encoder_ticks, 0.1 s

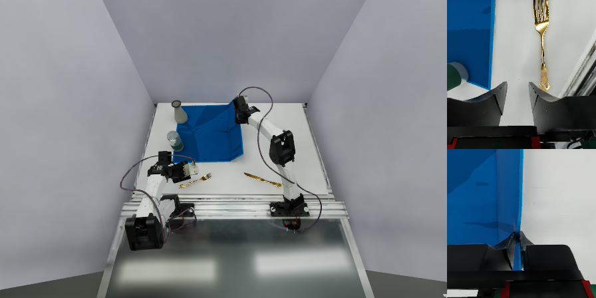R joints 29 132 121 -39 18 21, 523 -59 116, 66 2 -75, 3 -100 -1, 9. L joints 3 49 30 -49 26 78, 185 273 70, 35 -42 -84, -93 -25 -27, 43. Camera -181 43 972, 50 0 -86, 0 -100 0
2379,3555,3420,1604,2256,2287,9,2081,2605,2388,1486,2339,2935,43

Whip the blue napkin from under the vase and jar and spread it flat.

2383,3559,3423,1587,2263,2293,0,2032,2477,2329,1510,2360,2826,44
